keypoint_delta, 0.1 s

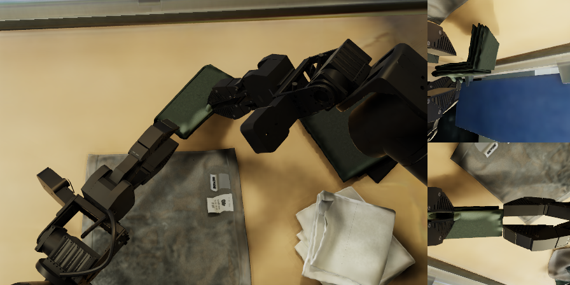R 8 647 376, -57 78 26, -57 -61 56, 9. L -76 653 314, 59 17 79, 9 -99 14, 48. Camera 790, 0 91 42, 100 0 0

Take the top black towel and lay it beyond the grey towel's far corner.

R500500500494495505505506495 L507504507500505499500496500
